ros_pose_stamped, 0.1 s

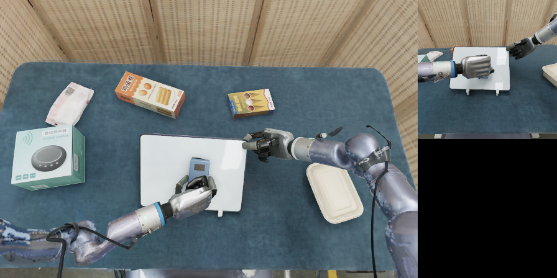R 500 -99 151, 6 99 9, 63 3 -77, 5, tips -20 100 105, -40 110 134, -45 75 99, -54 73 77, -71 74 70. L 406 25 105, 75 1 -66, -1 -100 -2, 54, tips -1 92 121, 13 139 150, 23 79 88, 35 78 70, 53 83 64. Camera 235 -2 847, 37 0 -93, 5 -100 2
right_pose: {position: {x: 0.5002, y: -0.0989, z: 0.1512}, orientation: {x: -0.641, y: -0.206, z: -0.268, w: 0.689}}
right_gripper: {position: 0.0049}
right_thumb: {thumb_x: -0.0197, thumb_y: 0.1004, thumb_z: 0.1049}
right_index: {index_x: -0.0404, index_y: 0.1097, index_z: 0.1339}
right_middle: {middle_x: -0.0448, middle_y: 0.0754, middle_z: 0.0995}
right_ring: {ring_x: -0.0538, ring_y: 0.0733, ring_z: 0.0775}
right_little: {little_x: -0.0711, little_y: 0.0740, little_z: 0.0699}
left_pose: {position: {x: 0.4065, y: 0.0250, z: 0.1055}, orientation: {x: -0.912, y: 0.008, z: -0.410, w: 0.009}}
left_gripper: {position: 0.0544}
left_thumb: {thumb_x: -0.0015, thumb_y: 0.0922, thumb_z: 0.1207}
left_index: {index_x: 0.0133, index_y: 0.1393, index_z: 0.1499}
left_middle: {middle_x: 0.0225, middle_y: 0.0787, middle_z: 0.0883}
left_ring: {ring_x: 0.0348, ring_y: 0.0784, ring_z: 0.0700}
left_little: {little_x: 0.0530, little_y: 0.0833, little_z: 0.0643}

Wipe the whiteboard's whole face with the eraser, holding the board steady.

right_pose: {position: {x: 0.5003, y: -0.0990, z: 0.1512}, orientation: {x: -0.641, y: -0.206, z: -0.269, w: 0.689}}
right_gripper: {position: 0.0000}
right_thumb: {thumb_x: -0.0198, thumb_y: 0.1004, thumb_z: 0.1051}
right_index: {index_x: -0.0403, index_y: 0.1093, index_z: 0.1337}
left_pose: {position: {x: 0.3915, y: 0.0242, z: 0.0946}, orientation: {x: -0.913, y: 0.007, z: -0.407, w: 0.008}}
left_gripper: {position: 0.0439}
left_thumb: {thumb_x: -0.0014, thumb_y: 0.0919, thumb_z: 0.1211}
left_index: {index_x: 0.0133, index_y: 0.1391, index_z: 0.1499}
